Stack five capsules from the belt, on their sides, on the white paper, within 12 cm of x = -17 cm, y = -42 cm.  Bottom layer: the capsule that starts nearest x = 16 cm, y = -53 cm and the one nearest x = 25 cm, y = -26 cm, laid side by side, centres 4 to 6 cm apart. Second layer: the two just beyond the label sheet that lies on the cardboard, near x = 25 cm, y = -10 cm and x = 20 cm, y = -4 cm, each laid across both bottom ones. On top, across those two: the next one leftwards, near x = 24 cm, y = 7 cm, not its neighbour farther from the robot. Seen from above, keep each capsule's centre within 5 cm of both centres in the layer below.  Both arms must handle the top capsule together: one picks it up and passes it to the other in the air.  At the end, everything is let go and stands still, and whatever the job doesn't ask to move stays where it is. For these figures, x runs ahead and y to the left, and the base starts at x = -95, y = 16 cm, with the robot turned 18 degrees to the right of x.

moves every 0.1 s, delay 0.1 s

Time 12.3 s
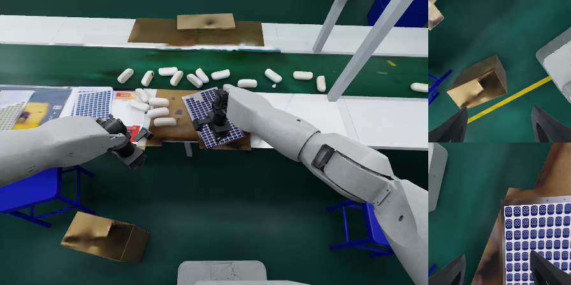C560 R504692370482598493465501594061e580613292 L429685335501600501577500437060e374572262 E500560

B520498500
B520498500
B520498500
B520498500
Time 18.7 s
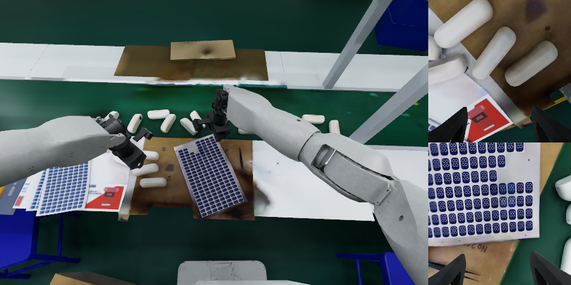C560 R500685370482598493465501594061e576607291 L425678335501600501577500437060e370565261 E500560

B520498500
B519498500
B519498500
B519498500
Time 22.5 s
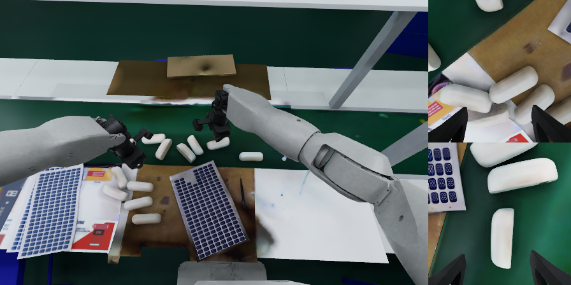C560 R497694370482598492465501594061e572615291 L422687335501600501577500437060e367573261 E500560

R503508503500501500500
R506518505
R508525506500503500500
R507524505499503501500
R505525503499502501500
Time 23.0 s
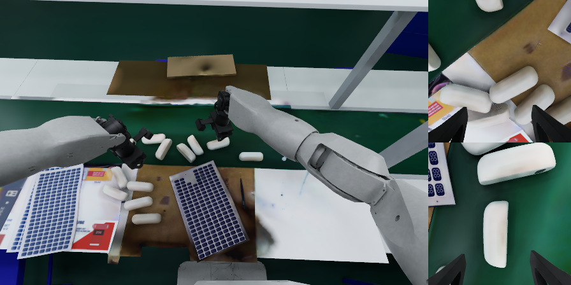C560 R500700373482598494467499595061e569616291 L422687335501600501577500437060e367573261 E500560

R505525503499502500500
R502524502
R498520500
R497517498
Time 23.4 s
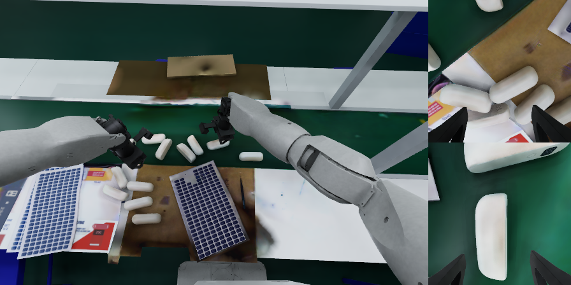C560 R503709375482598494469500595061e564617290 L422687335501600501577500437060e367573261 E500560

R497511498
R499509498
R499508499
R500508500
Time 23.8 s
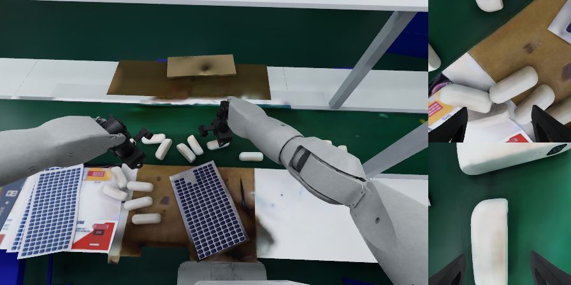C560 R502713375481598494469500595061e559617290 L422687335501600501577500437060e367573261 E500560

R499507499
R498506499
R498506499
R499506499
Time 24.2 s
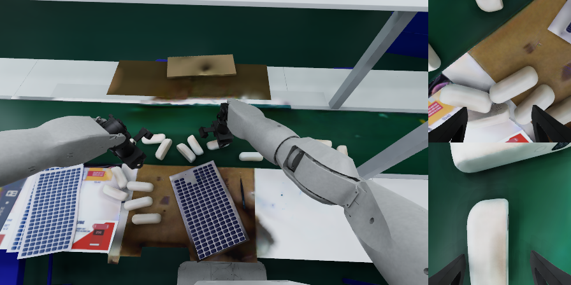C560 R502716375481598494470500595061e556617290 L422687335501600501577500437060e367573261 E500560

R499502499500500500465
R499499500500500500465
R500499500500500500478
R499499500500500500491
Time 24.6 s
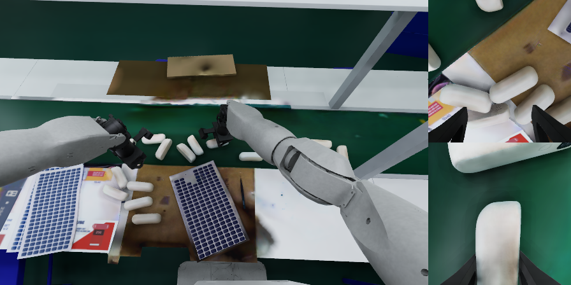C560 R502718375481598494470500595037e554617290 L422687335501600501577500437060e367573261 E500560

R500499500500500500491
R500498500500500500491
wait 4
R500494500
R500489500
R501476499
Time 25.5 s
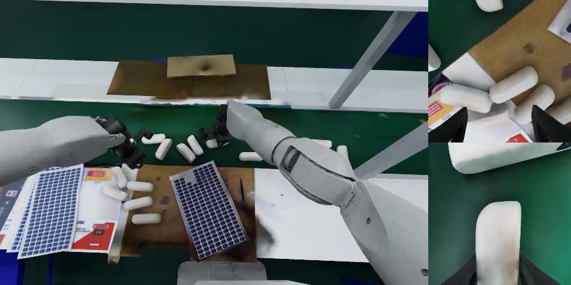C560 R501717374481598494469500595037e555617290 L422687335501600501577500437060e367573261 E500560

R504467499
R510465496
R515466494501499500490
R520472487501497501490
